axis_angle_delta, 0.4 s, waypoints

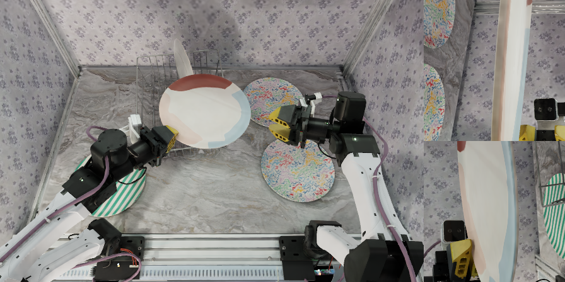R 259 -161 302, 35 91 -21, -9 -19 -98, 40. L 230 98 291, 67 -70 -23, 13 -20 97, 3. Camera -171 3 931, 51 0 -86, 0 -100 0

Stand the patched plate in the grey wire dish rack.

right position: -1.7 -1.2 -1.0; rotation: -0.05 0.90 0.43 3.2; gripper: 4.0
left position: -0.8 4.5 6.0; rotation: 0.78 -0.51 0.36 16.4; gripper: 0.0
